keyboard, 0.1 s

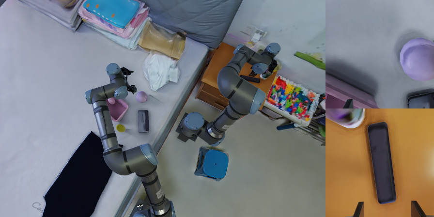R 658 1341 664, 0 100 0, -33 0 -94, 58. L -243 1290 479, 10 99 -7, 99 -11 -12, 87. Camera 1445, 0 96 27, 100 0 0

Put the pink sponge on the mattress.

-
